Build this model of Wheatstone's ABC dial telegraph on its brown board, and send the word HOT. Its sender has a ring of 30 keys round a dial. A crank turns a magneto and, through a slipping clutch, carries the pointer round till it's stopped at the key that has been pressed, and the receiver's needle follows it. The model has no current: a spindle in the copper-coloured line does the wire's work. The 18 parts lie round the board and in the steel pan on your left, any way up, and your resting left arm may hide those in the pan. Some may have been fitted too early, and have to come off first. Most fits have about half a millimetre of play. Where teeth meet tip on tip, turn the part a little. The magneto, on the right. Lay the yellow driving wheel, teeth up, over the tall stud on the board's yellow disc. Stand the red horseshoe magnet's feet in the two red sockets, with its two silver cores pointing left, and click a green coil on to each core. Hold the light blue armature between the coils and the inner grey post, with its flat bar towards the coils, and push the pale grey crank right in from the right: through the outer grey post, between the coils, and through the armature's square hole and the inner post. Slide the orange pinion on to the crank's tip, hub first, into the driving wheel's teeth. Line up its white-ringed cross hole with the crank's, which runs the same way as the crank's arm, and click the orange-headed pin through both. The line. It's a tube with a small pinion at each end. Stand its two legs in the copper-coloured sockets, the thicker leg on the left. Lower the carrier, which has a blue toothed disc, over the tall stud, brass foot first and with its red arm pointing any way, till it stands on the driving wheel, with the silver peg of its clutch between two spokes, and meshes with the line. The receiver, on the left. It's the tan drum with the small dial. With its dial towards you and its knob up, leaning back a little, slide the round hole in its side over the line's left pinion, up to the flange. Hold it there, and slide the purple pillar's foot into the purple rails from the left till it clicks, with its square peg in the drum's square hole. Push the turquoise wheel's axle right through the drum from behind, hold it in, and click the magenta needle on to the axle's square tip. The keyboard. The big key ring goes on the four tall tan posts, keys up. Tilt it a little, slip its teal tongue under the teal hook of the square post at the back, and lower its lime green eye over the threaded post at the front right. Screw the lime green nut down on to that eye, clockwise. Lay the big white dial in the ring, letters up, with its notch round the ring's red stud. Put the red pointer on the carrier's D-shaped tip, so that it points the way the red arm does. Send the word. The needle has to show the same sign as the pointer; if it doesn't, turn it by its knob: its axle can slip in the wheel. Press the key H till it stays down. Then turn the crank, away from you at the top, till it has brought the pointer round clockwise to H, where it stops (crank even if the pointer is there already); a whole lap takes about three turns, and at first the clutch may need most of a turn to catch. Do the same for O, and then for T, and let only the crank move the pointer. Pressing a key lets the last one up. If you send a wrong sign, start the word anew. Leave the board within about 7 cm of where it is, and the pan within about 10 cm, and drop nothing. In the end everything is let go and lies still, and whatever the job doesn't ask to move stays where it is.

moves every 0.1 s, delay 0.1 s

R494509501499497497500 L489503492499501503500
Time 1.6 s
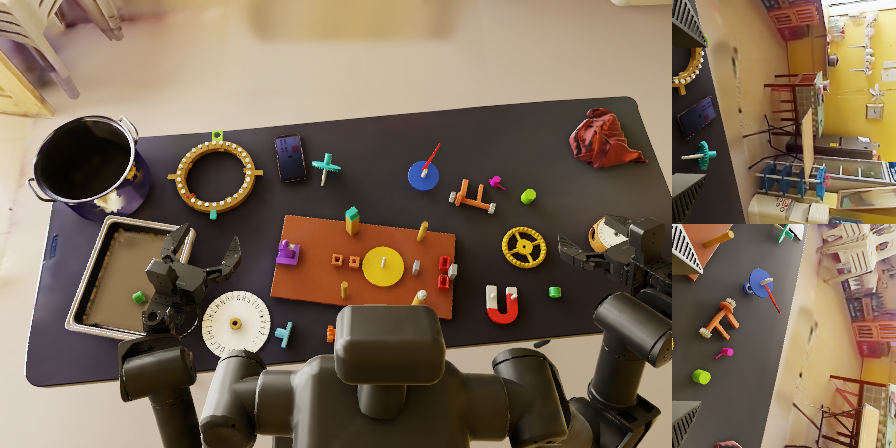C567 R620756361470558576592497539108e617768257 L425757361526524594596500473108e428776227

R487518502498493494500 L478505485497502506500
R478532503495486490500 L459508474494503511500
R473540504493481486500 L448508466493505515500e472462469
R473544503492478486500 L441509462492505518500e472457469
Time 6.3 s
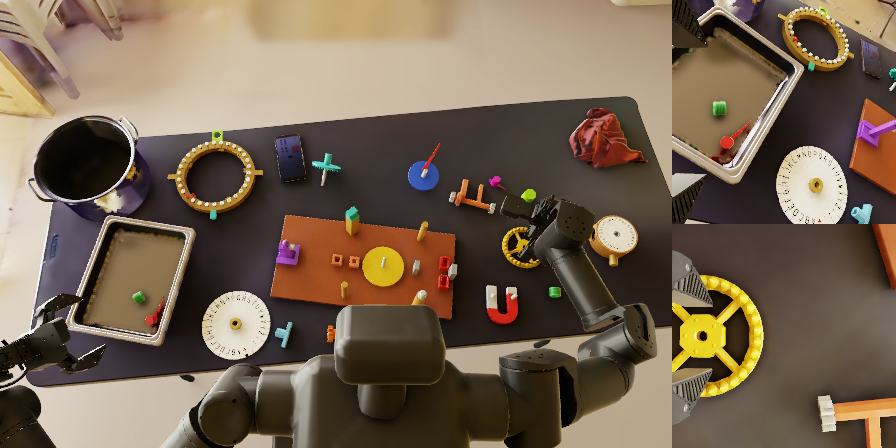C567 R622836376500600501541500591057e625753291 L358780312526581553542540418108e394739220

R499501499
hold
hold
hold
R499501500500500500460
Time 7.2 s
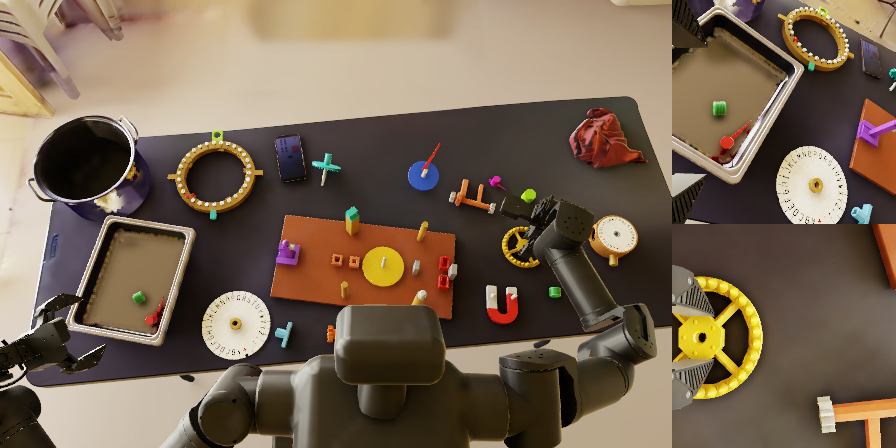C567 R622836376500600501541500591042e625753291 L358780312526581553542540418108e394739220

R500500500500500500460
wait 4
R500488500
R499475500
R492457500505500503490
R484445500509500506490
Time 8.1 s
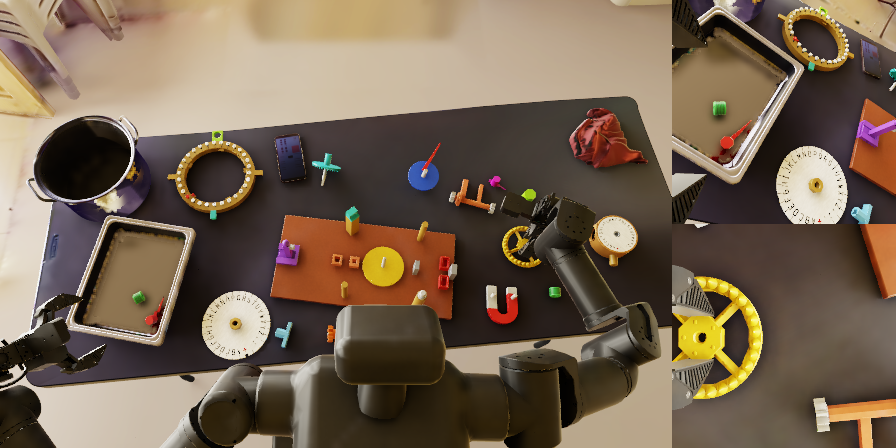C567 R620830375498600501541500591042e627751290 L358780312526581553542540418108e394739220

R473443497512499507490
R465445496513498507490
R456451493512496505490
R452455494512496504490
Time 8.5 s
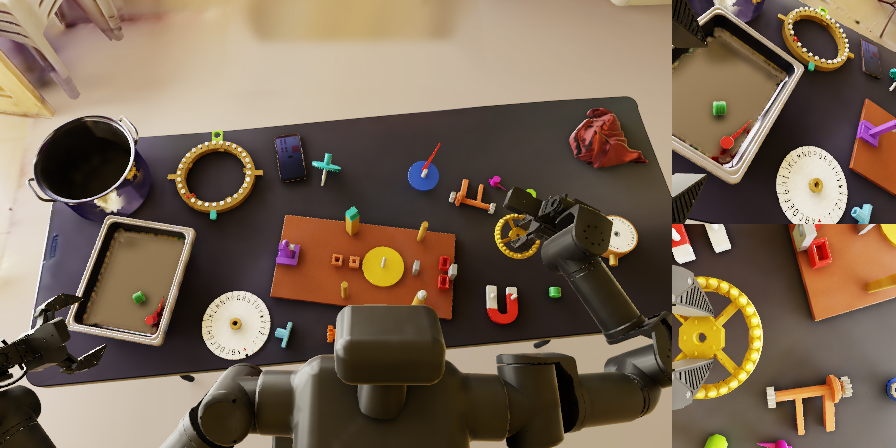C567 R607808374487598517540490591042e633746281 L358780312526581553542540418108e394739220

R444462494511494503490
R441467494510492501490
R436474494509488499490
R434479496509486497490
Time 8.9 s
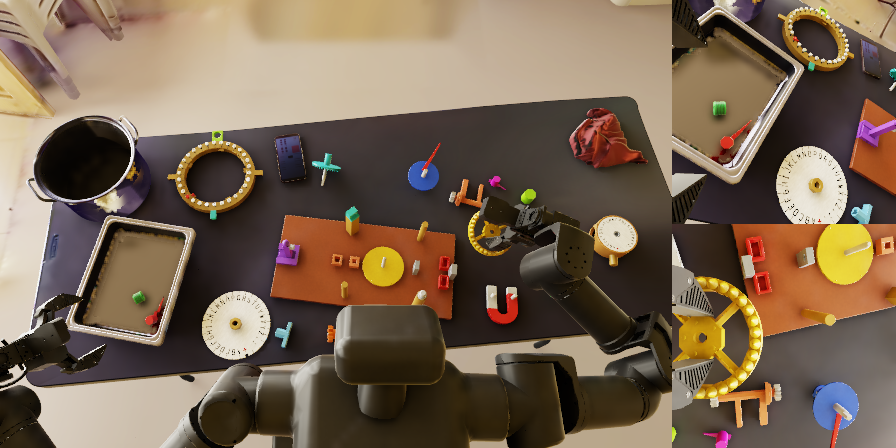C567 R584794370482594529532478592042e632746281 L358780312526581553542540418108e394739220

R433486495507482493490
R431490494506479491490
R436497495504475489490
R440502495503472488490
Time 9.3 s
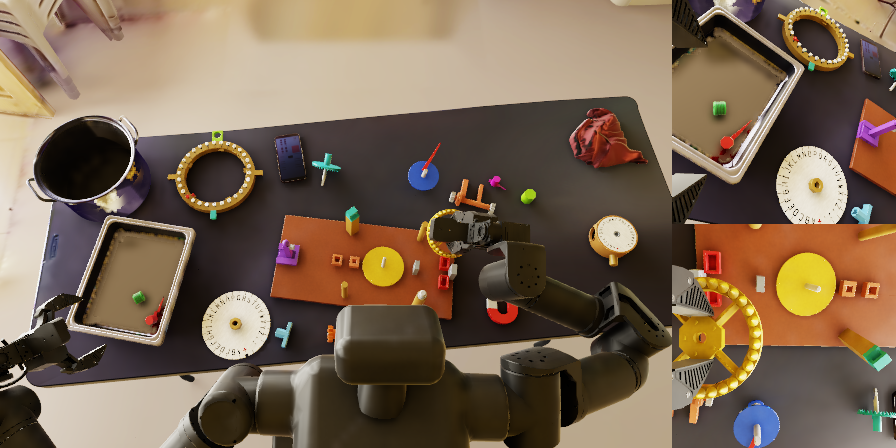C567 R557790367483593533505468594042e627746295 L358780312526581553542540418108e394739220

R451505498502472487490
R458508497500473487490
R466510499499473488490
R469512499498473489490e485487527
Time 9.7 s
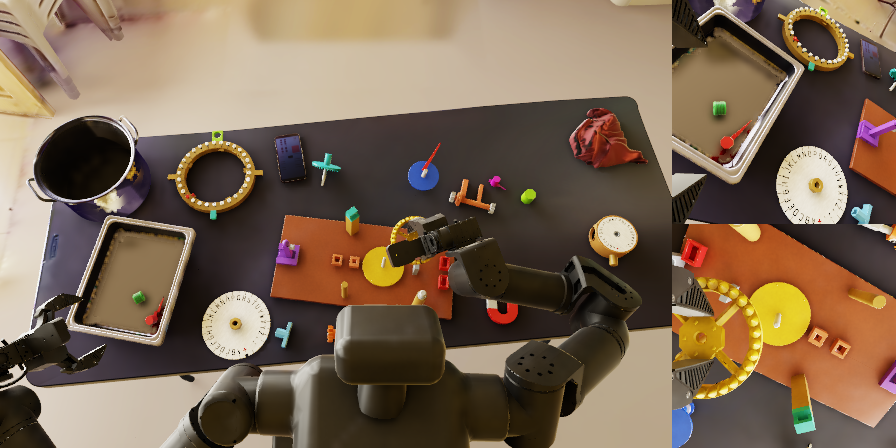C567 R537793364488595528460470587042e618745309 L358780312526581553542540418108e394739220

R475514500496474489490e486484526
R478513501496473489490
R482516501493473491490
R485519500491474492490
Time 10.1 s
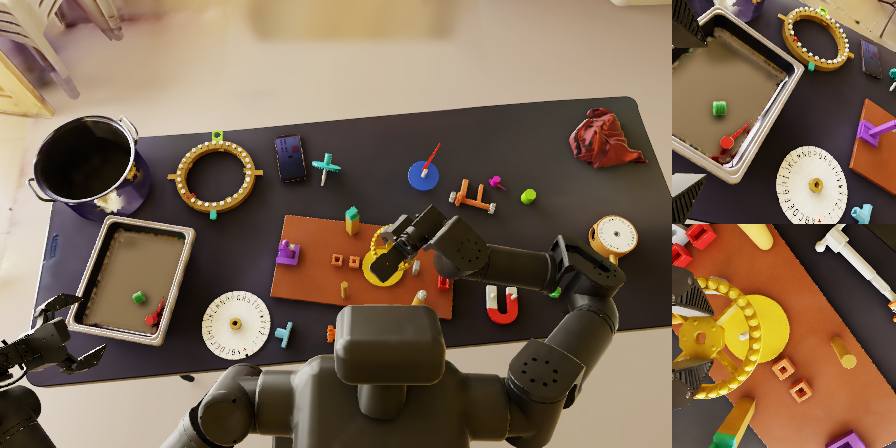C567 R526800361493598517425484564042e612741318 L358780312526581553542540418108e394739220

R491522502490478493490
R494525501489480494490e479488520
R499523503494490497490e487490513
R502519506499498498490
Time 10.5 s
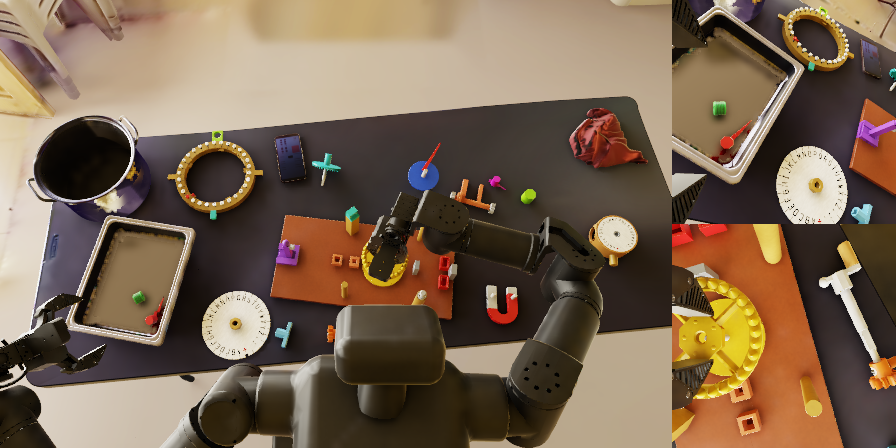C567 R521810360499600501408499539042e604739324 L358780312526581553542540418108e394739220

R502511502
R501504501
hold
hold
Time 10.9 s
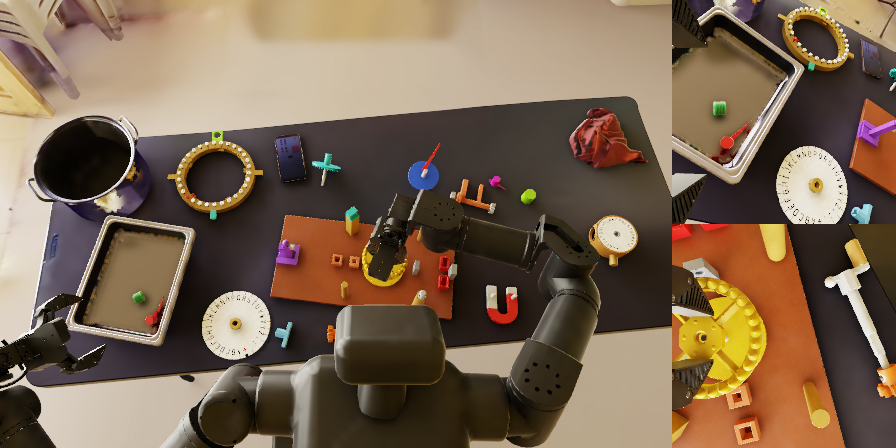C567 R522814360500600500407500537042e602738325 L358780312526581553542540418108e394739220

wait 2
R500500502
R500500503
R500500502
hold
R499501501
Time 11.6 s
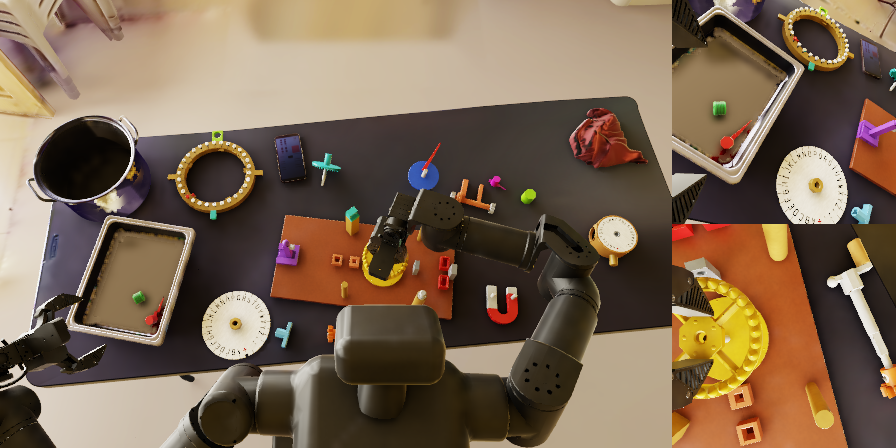C567 R522814361500600500407500538042e602738326 L358780312526581553542540418108e394739220

R499502501
R500504500e500493503
R500504499e500492504
R502502501
R501502501
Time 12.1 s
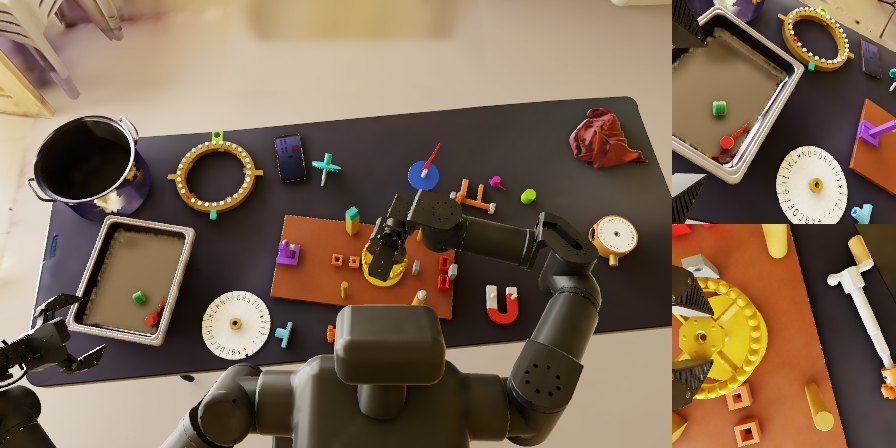C567 R522816361500600500407500537042e602737326 L358780312526581553542540418108e394739220

R500503501
R500504501
R500505500
R500504500
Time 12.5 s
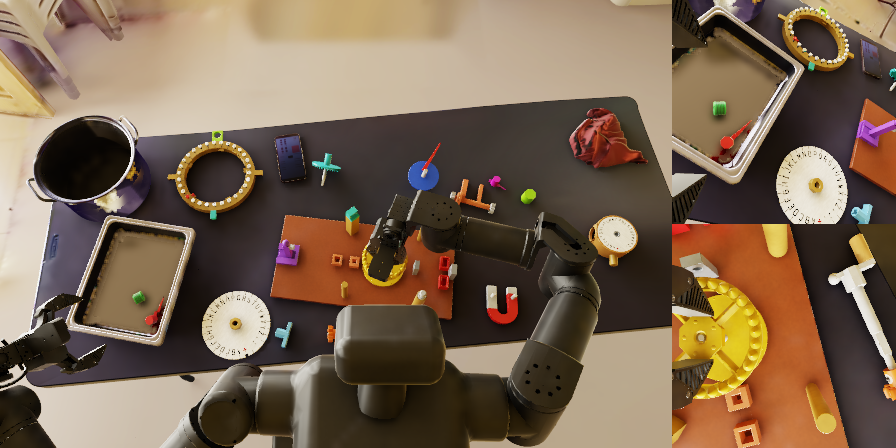C567 R522817361500600500407500537042e602737326 L358780312526581553542540418108e394739220

R500504500e499495503
R500504501e499494503
R501503501
R500503501
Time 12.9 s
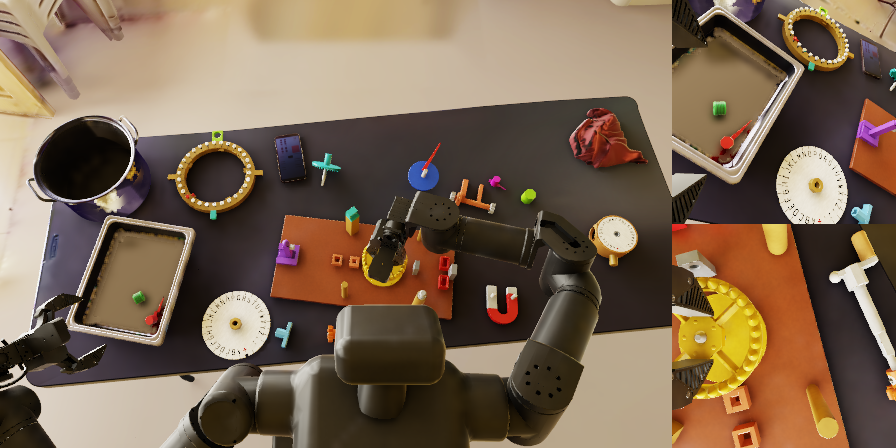C567 R522819361500600500407500538042e602736327 L358780312526581553542540418108e394739220

R500503501
R500504500
R500504500
R500504500
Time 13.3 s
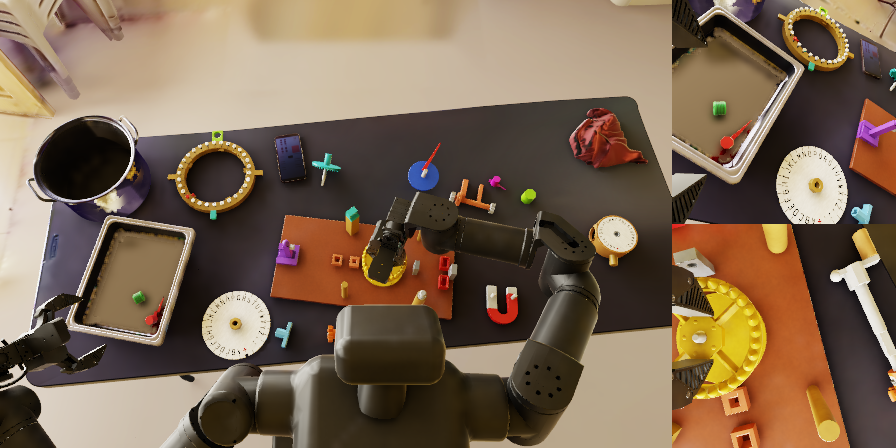C567 R522820361500600500407500537042e601736327 L358780312526581553542540418108e394739220

R500504501
R500504501
R500504500
R500504500
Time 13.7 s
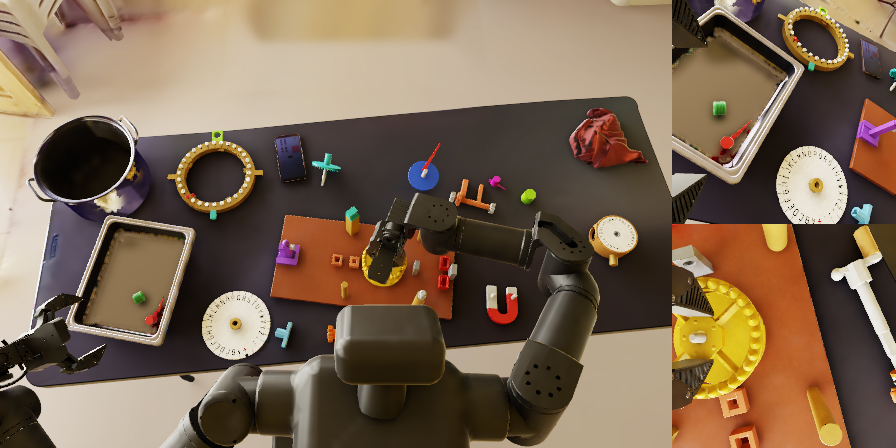C567 R522822361500600500407500537042e601737327 L358780312526581553542540418108e394739220

R500505500
R500505501
R500504501
R500504500
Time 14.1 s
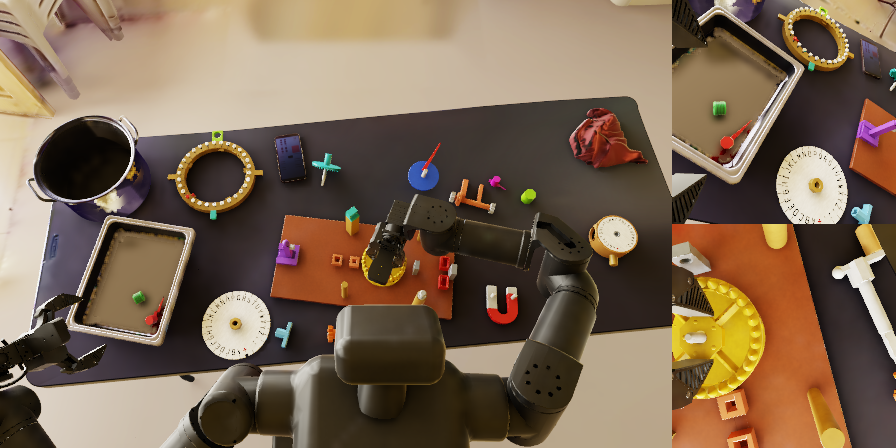C567 R522823361500600500407500538042e601737327 L358780312526581553542540418108e394739220

R500504500
R500504500
R500504501
R500504501
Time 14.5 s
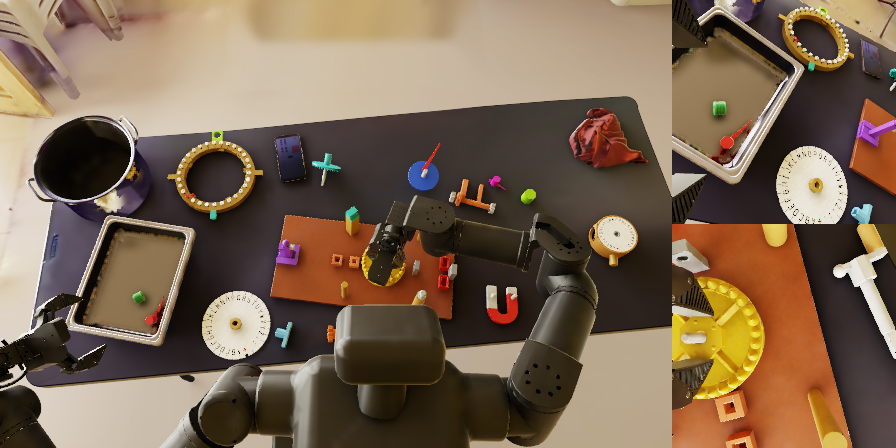C567 R522825361500600500407500538042e601738327 L358780312526581553542540418108e394739220

R500504500
R500504500
R500504501
R500504501
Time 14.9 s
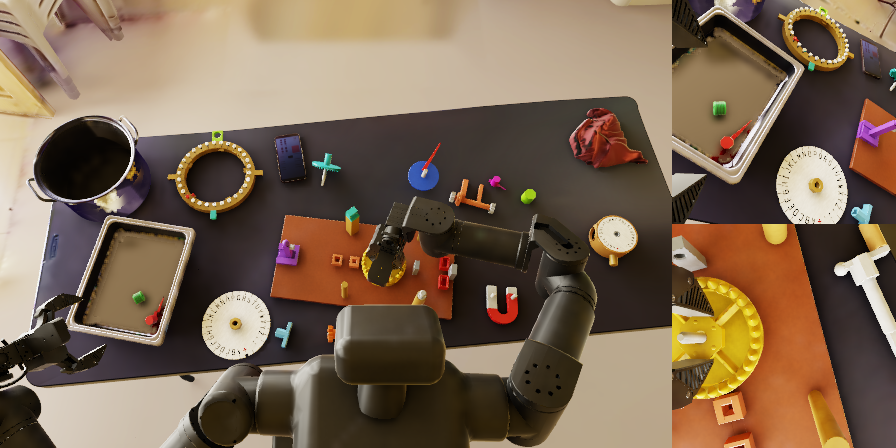C567 R522826361500600500407500538042e600738326 L358780312526581553542540418108e394739220

R500504500
R500504500
R500504501
R500504501
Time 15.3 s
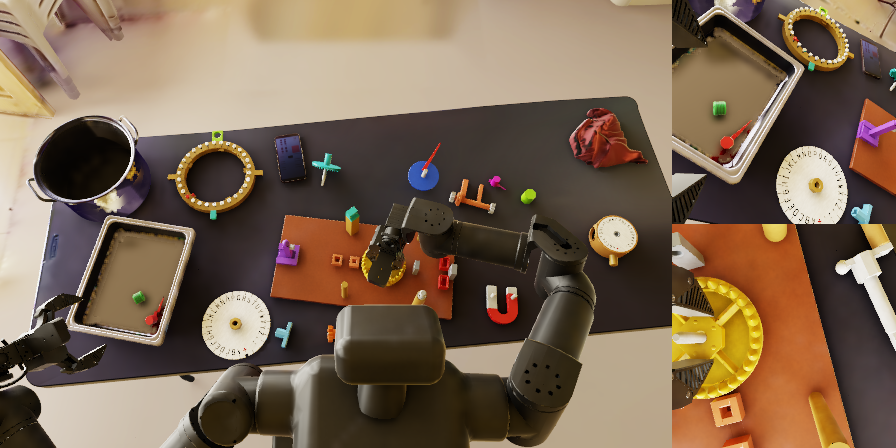C567 R522828361500600500407500537042e600739326 L358780312526581553542540418108e394739220

R500504500
R500504500
R500505501
R500505501
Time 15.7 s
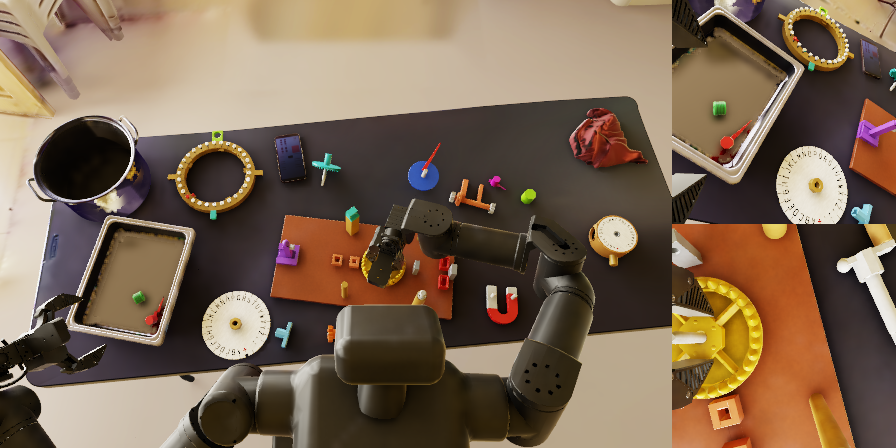C567 R522830361500600500407500538042e600740326 L358780312526581553542540418108e394739220

R500504500
R500504500
R500504501
R500503500
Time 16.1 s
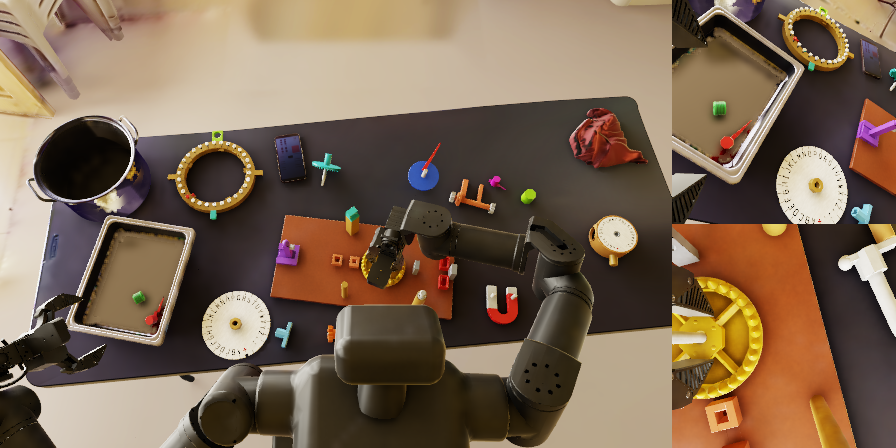C567 R522831361500600500407500538042e599740326 L358780312526581553542540418108e394739220

R500502500
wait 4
R500501500
R500500500
R500500500500500500514
R500500500500500500510
R500500500500500500509
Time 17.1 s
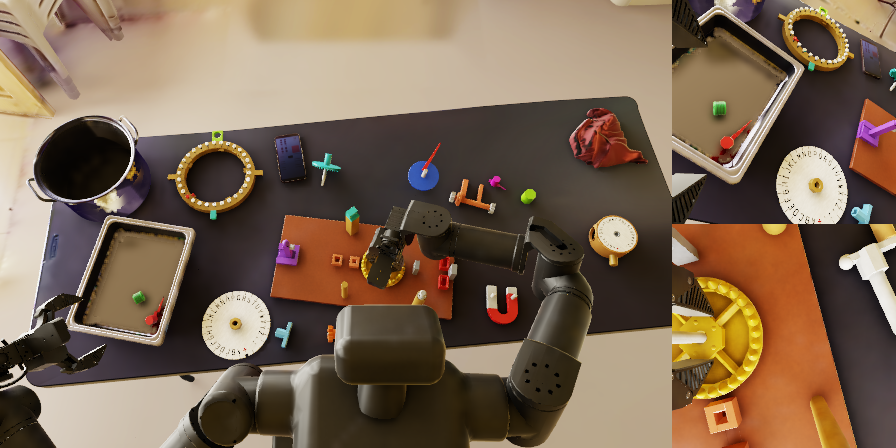C567 R522832361500600500407500537045e599740326 L358780312526581553542540418108e394739220

hold
hold
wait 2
R500488500
R500477500
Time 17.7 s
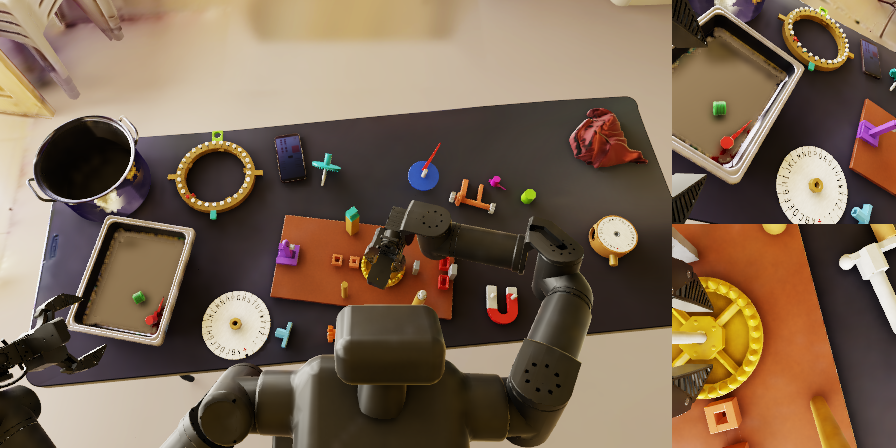C567 R522831361500600500407500537051e599740326 L358780312526581553542540418108e394739220

R501464502
R503458502501498500500
R519450497501493501540
R534445490501489501540
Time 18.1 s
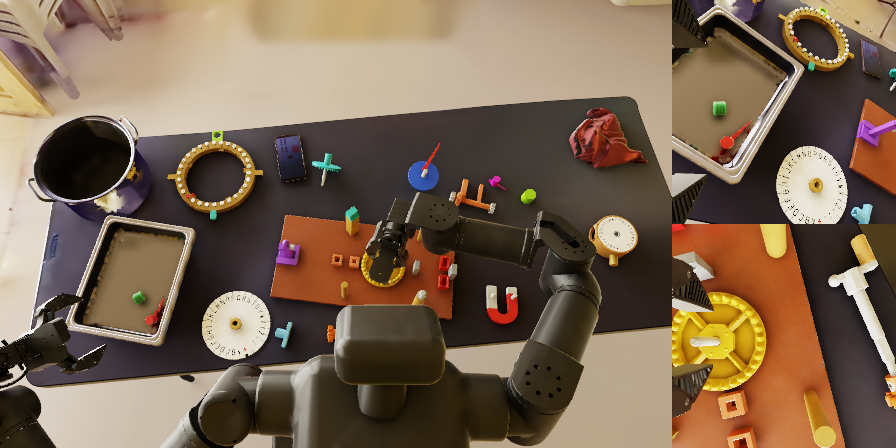C567 R523817359500600499406501534055e604735326 L358780312526581553542540418108e394739220

R549462487502490500540
R554479484502491500530
R559495480501493500518
R559501480501493500510
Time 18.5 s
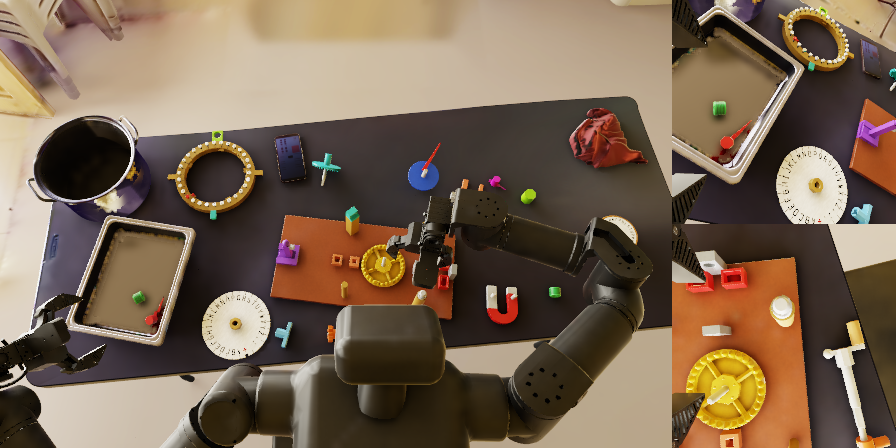C567 R543805353500600501402500520101e620726316 L358780312526581553542540418108e394739220

R559508479500494499500
R558512478500496500500
R558516477499497500500e524496456
R558518477499497499500e519496459
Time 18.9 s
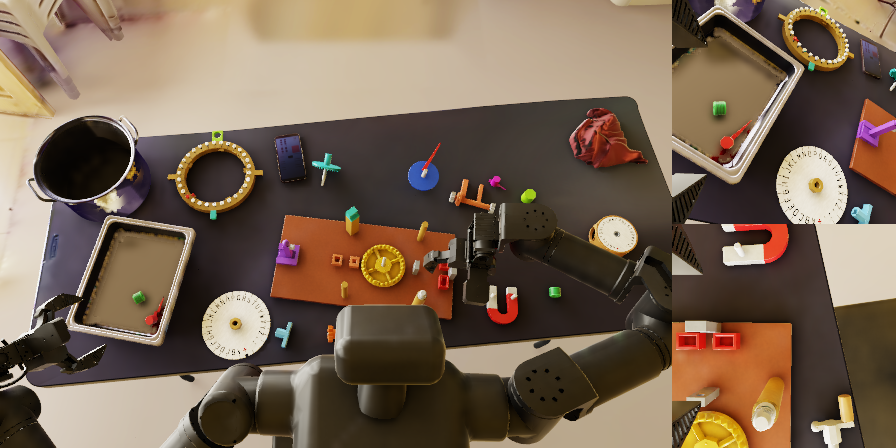C567 R566808346499600501401499511108e634721300 L358780312526581553542540418108e394739220

R556522479
R556523479500499499500
R553525479
R548526480499499499500
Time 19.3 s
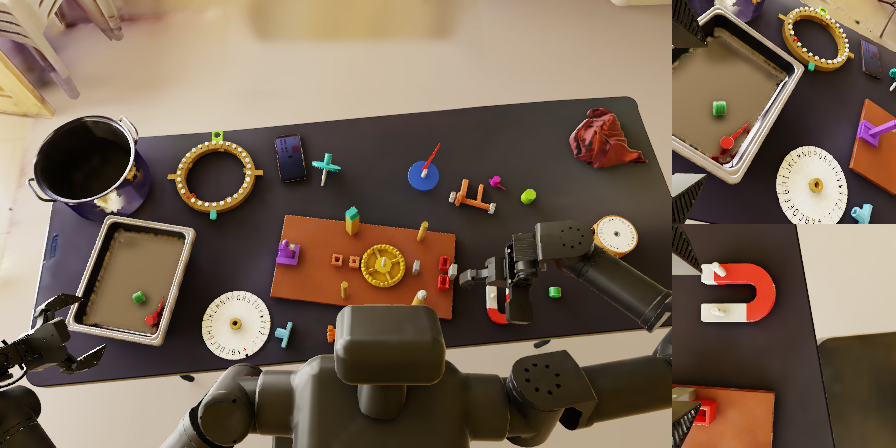C567 R589817339499600502400499507108e640719286 L358780312526581553542540418108e394739220

R533522485
R520517490
R508509495
R504503497
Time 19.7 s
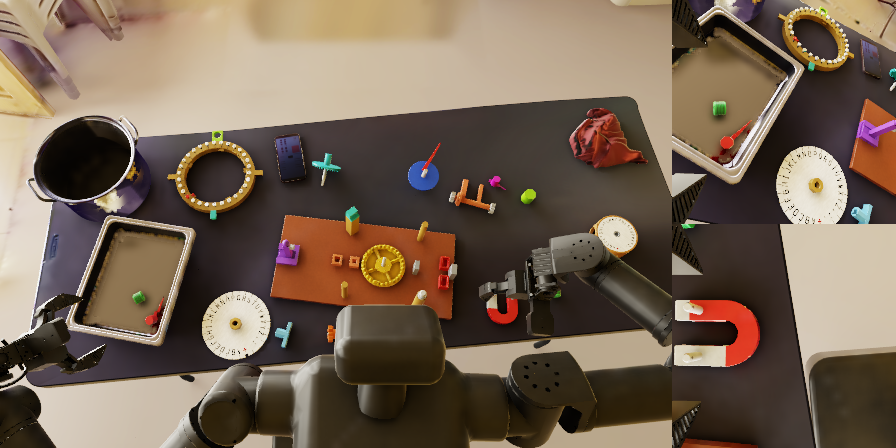C567 R600825334500600501400500507108e642718281 L358780312526581553542540418108e394739220

hold
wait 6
R501511500
R501522500
R499526499500501500500
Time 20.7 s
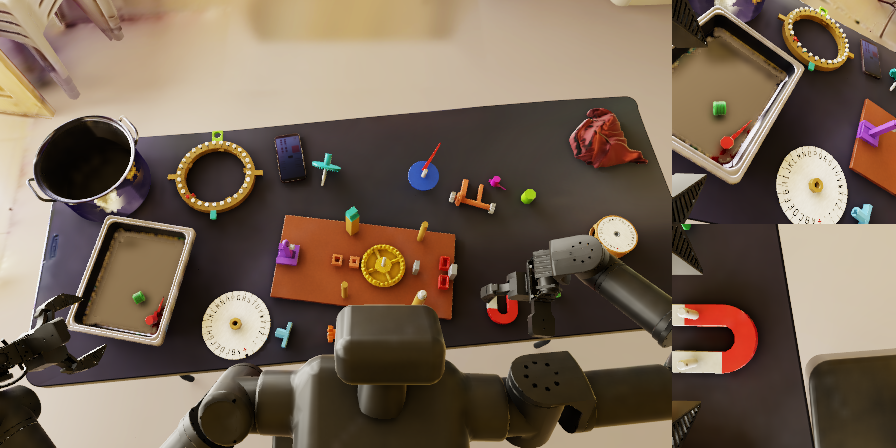C567 R601828334500600502400500507108e641718281 L358780312526581553542540418108e394739220

R498525499
R499521499
R499518499
R499510500500500500480
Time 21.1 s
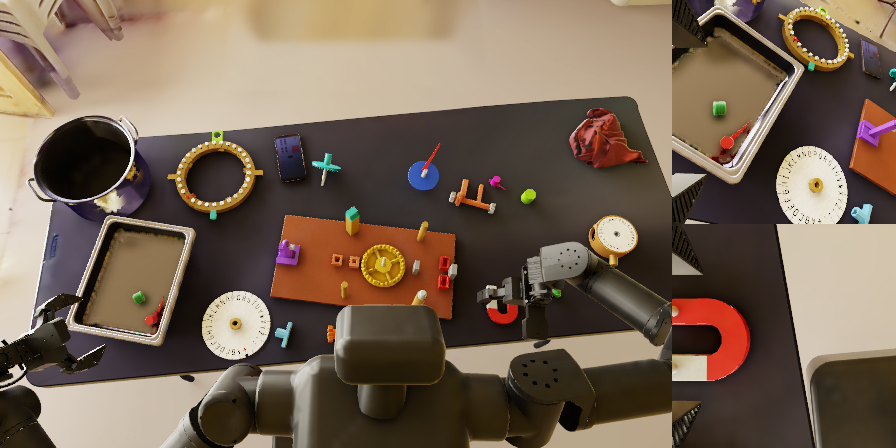C567 R602837334500600502400500508108e640721284 L358780312526581553542540418108e394739220

R498503500500500500480
R498500501500500500483
R498500501500499500492
R498500501
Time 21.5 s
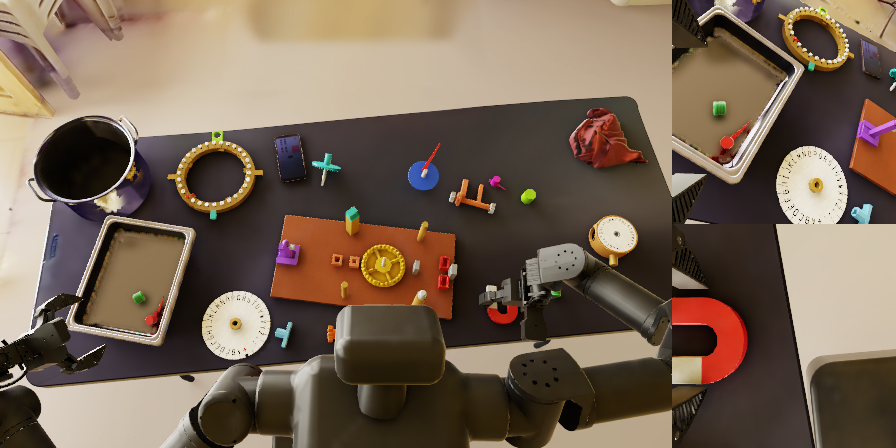C567 R602839334501600502400500508088e640722285 L358780312526581553542540418108e394739220

hold
hold
hold
R500500501500500500460
R500500500500500500460
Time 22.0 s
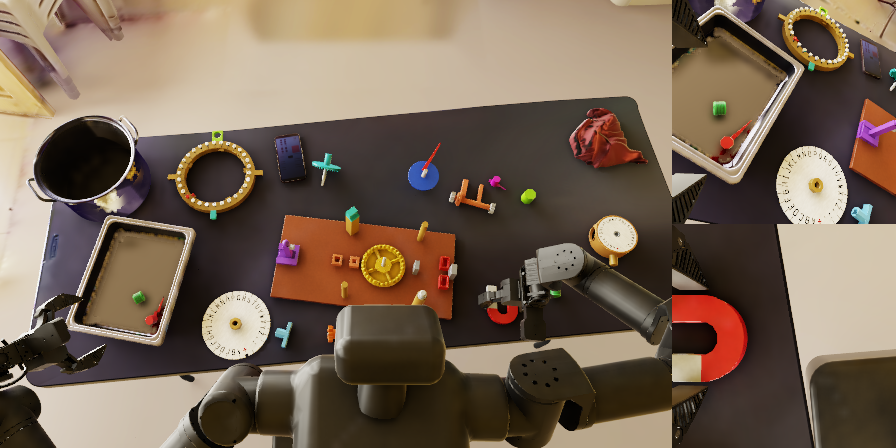C567 R601839334500600502400500507085e640722285 L358780312526581553542540418108e394739220

R500500500500500500460
R499500500500500500460
R499500500500500500460
R499500499500500500460
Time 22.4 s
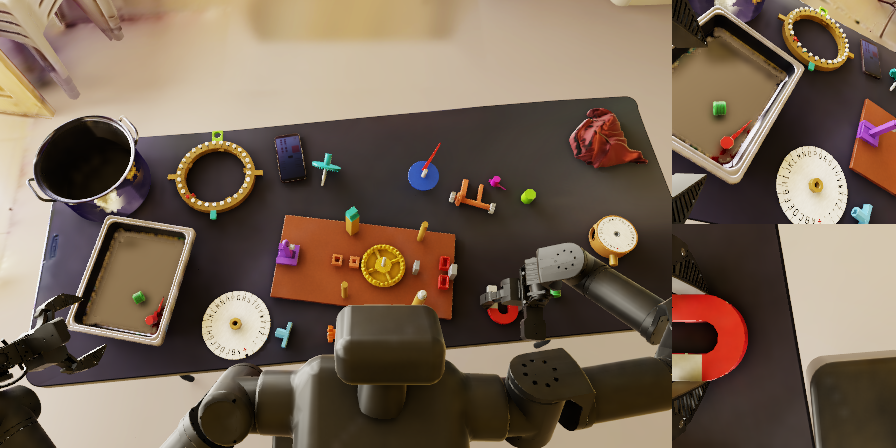C567 R601839334501600502400500507078e640722285 L358780312526581553542540418108e394739220

hold
hold
hold
hold
R501489500 L514499503500502500460
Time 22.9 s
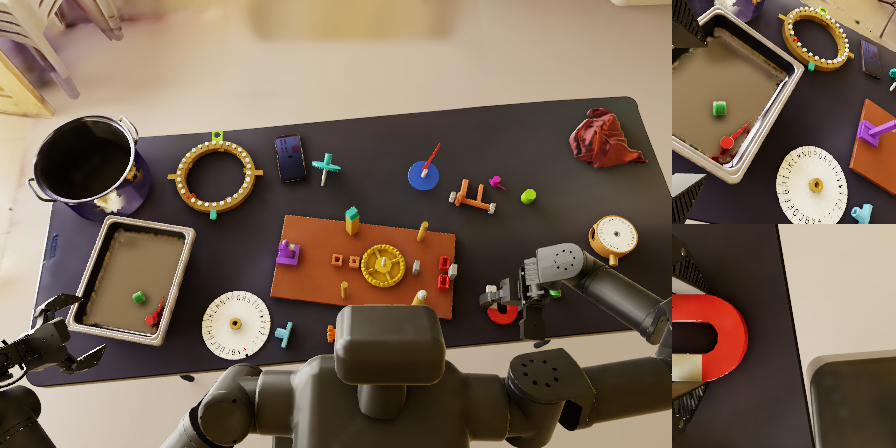C567 R601839334501600502400500507078e640722285 L358780312526581553542540418108e395739220

R501478500 L528499505501505500460
R494464505500498503490 L547499509503511500460
R487457507500495507490 L560499511505514500460
R473454514500493509490 L566498513507516501462
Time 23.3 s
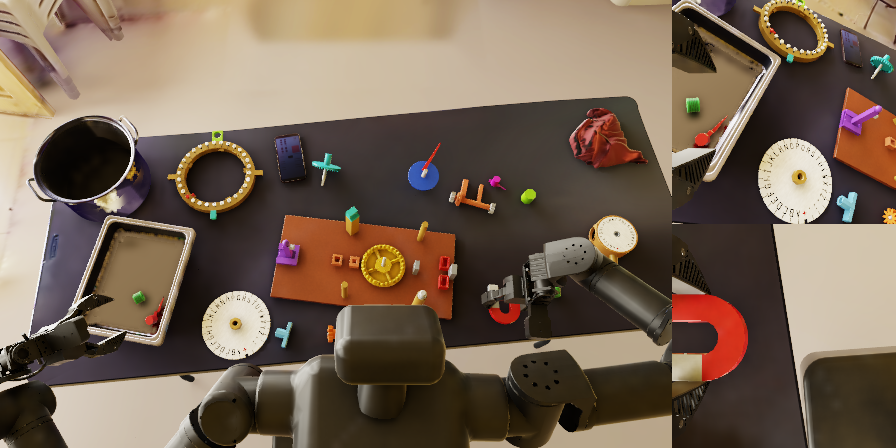C567 R599829333497600499400497505078e641720283 L372779315531579552533542416067e397740218

R461455517499492511490 L567498513508517501472e507504494
R453458520499491511490 L567498512508518501484e504505498
R453461520499492509490 L566499510508519501495
R449463519500493509490 L566498512511519501500
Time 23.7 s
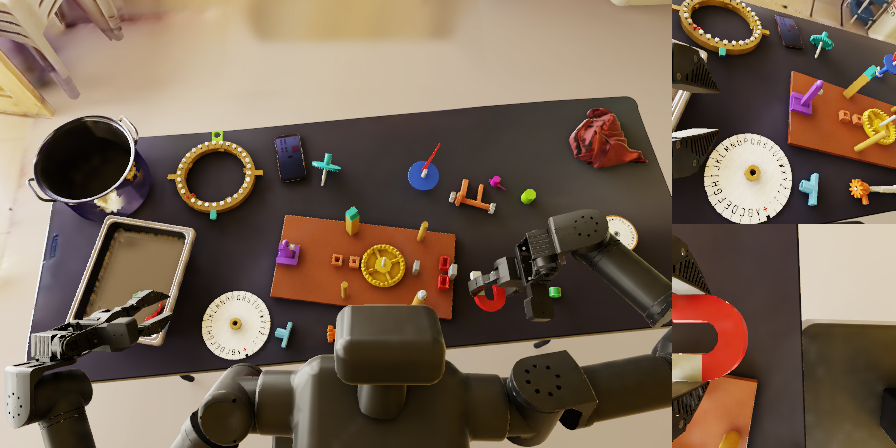C567 R583812337483598494402483494078e639719289 L399778320543574551511552415035e400742216

R448464519501494508490 L567497513512519500500
R447466518500495507490e486511528 L567497512512519500500
R446467518500495507490e483513530 L567497512513518500500
R444471516500495507490 L567497512514518500500
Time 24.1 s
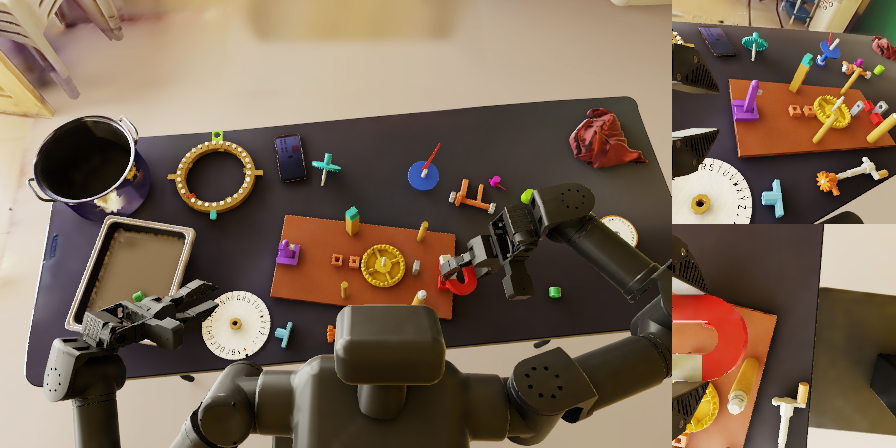C567 R561797343473596491405472487078e633721300 L426778326555566551489566426035e400747219

R444471517501496505490 L567497511514518500500
R443471518501497504490 L567496511514517500500
R442473517501497504490 L568496511515516499500
R441477517501497504490 L568495510516515499500
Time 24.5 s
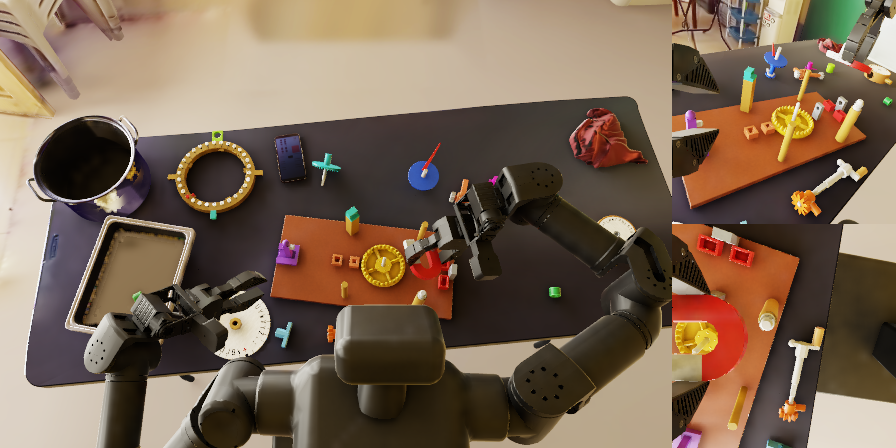C567 R538786349467594490408466483078e624724313 L452777332566557549472579445035e398753227

R441479516500497504490e461509534 L567495510515514499500
R442487515500498503490e459513531 L568495510515513499500
R442495514500498503490 L567495510515512499500
R462506508 L564494508513511499500
